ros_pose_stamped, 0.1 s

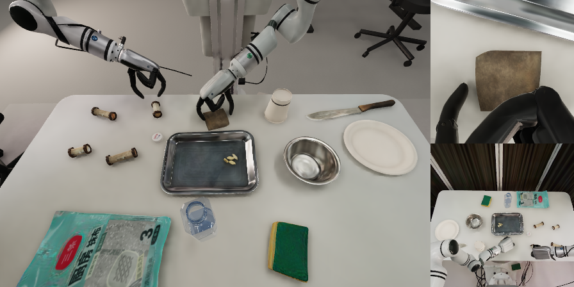R 282 -243 60, 5 -13 -99, -35 93 -14, 41, tips -36 90 123, -52 123 139, -39 71 78, -49 76 61, -64 78 50. L 323 -24 17, -1 1 -100, 30 -95 -1, 81, tips 27 78 138, 40 148 144, 33 73 79, 47 77 69, 61 81 58. Camera 719 7 469, -53 -6 -84, -5 100 -4
right_pose: {position: {x: 0.2815, y: -0.2426, z: 0.0602}, orientation: {x: -0.179, y: 0.982, z: -0.068, w: 0.013}}
right_gripper: {position: 0.0407}
right_thumb: {thumb_x: -0.0357, thumb_y: 0.0900, thumb_z: 0.1229}
right_index: {index_x: -0.0519, index_y: 0.1230, index_z: 0.1390}
right_middle: {middle_x: -0.0385, middle_y: 0.0706, middle_z: 0.0776}
right_ring: {ring_x: -0.0490, ring_y: 0.0755, ring_z: 0.0610}
right_little: {little_x: -0.0639, little_y: 0.0783, little_z: 0.0498}
left_pose: {position: {x: 0.3228, y: -0.0242, z: 0.0167}, orientation: {x: -0.988, y: -0.153, z: 0.002, w: 0.004}}
left_gripper: {position: 0.0807}
left_thumb: {thumb_x: 0.0271, thumb_y: 0.0777, thumb_z: 0.1377}
left_index: {index_x: 0.0405, index_y: 0.1477, index_z: 0.1444}
left_middle: {middle_x: 0.0326, middle_y: 0.0733, middle_z: 0.0792}
left_ring: {ring_x: 0.0471, ring_y: 0.0771, ring_z: 0.0691}
left_little: {little_x: 0.0610, little_y: 0.0813, little_z: 0.0584}

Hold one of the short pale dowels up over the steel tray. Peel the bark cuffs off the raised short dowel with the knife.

right_gripper: {position: 0.0478}
right_thumb: {thumb_x: -0.0355, thumb_y: 0.0904, thumb_z: 0.1225}
right_index: {index_x: -0.0519, index_y: 0.1224, index_z: 0.1388}
left_pose: {position: {x: 0.3242, y: -0.0082, z: 0.0528}, orientation: {x: -0.984, y: -0.177, z: 0.003, w: -0.005}}
left_gripper: {position: 0.0878}
left_thumb: {thumb_x: 0.0270, thumb_y: 0.0781, thumb_z: 0.1375}
left_index: {index_x: 0.0405, index_y: 0.1472, index_z: 0.1444}
